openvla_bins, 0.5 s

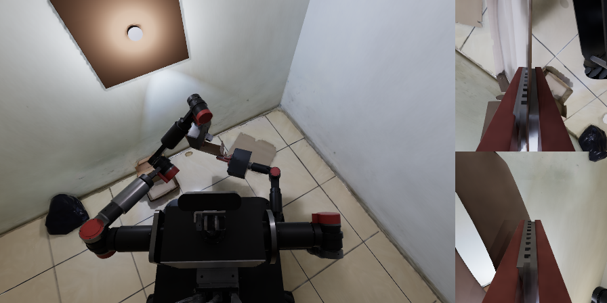R -44 33 1238, -95 -23 23, -32 83 -46, 0. L -115 -36 1095, 0 49 87, -32 83 -46, 1. Camera 1490, 0 -48 -88

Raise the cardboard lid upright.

136 106 132 128 128 128 0 128 128 128 128 128 128 0
